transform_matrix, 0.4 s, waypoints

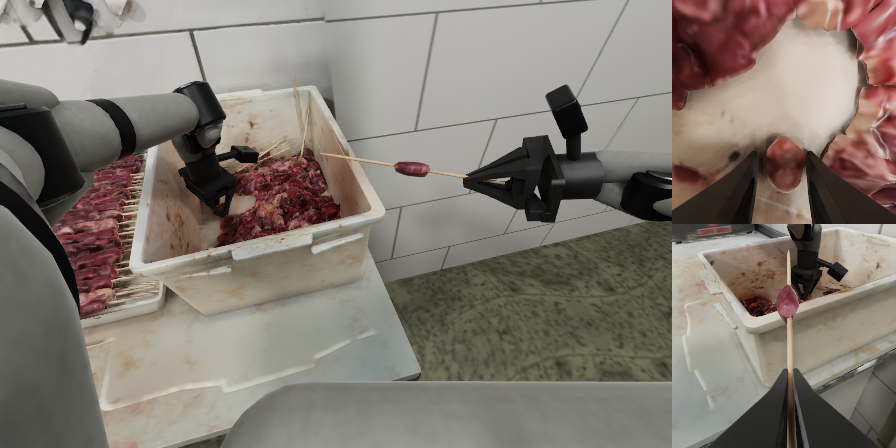R 413 -120 208, 22 95 -23, 97 -22 0, 3. L 564 308 16, 0 -1 -100, -69 -72 1, 31. Base. Camera 62 60 487, 70 1 -72, 0 -100 -1
right matrix: 0.053 0.974 0.218 0.413 0.228 -0.225 0.947 -0.120 0.972 -0.001 -0.234 0.208; gripper: 0.003
left matrix: 0.725 -0.689 -0.003 0.564 -0.689 -0.725 -0.011 0.308 0.005 0.010 -1.000 0.016; gripper: 0.031
base: 0.000 0.000 0.000

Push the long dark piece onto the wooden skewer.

right matrix: 0.044 0.975 0.216 0.413 0.223 -0.221 0.949 -0.120 0.974 0.006 -0.228 0.208; gripper: 0.000
left matrix: 0.722 -0.692 -0.004 0.565 -0.692 -0.722 -0.012 0.306 0.006 0.012 -1.000 0.016; gripper: 0.012
base: -0.001 0.000 0.001
